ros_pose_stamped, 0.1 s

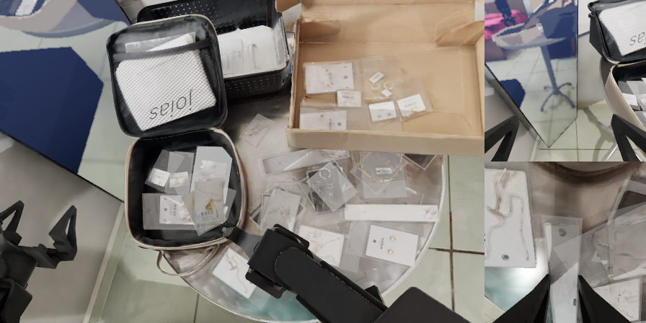R 412 -174 12, 0 0 -100, 92 -40 0, 29. L 443 239 117, 93 3 -38, 3 -100 -1, 99. Camera 378 -206 750, 28 16 -95, 14 -98 -13
right_pose: {position: {x: 0.4123, y: -0.1736, z: 0.0122}, orientation: {x: 0.836, y: 0.548, z: -0.001, w: 0.001}}
right_gripper: {position: 0.0290}
left_pose: {position: {x: 0.4434, y: 0.2388, z: 0.1167}, orientation: {x: -0.830, y: -0.009, z: -0.558, w: 0.011}}
left_gripper: {position: 0.0993}

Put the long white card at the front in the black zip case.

right_pose: {position: {x: 0.4117, y: -0.1737, z: 0.0340}, orientation: {x: 0.836, y: 0.548, z: -0.003, w: -0.001}}
right_gripper: {position: 0.0226}
